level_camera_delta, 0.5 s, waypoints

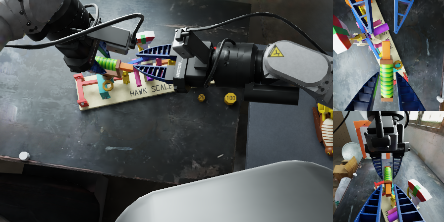R -53 666 308, -95 25 18, 19 1 98, 23. L -143 706 324, 25 97 -6, -18 -1 -98, 33. Camera 869, 0 96 29, 100 0 0

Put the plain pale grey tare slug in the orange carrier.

R500500500500500500499 L490465503500500500499
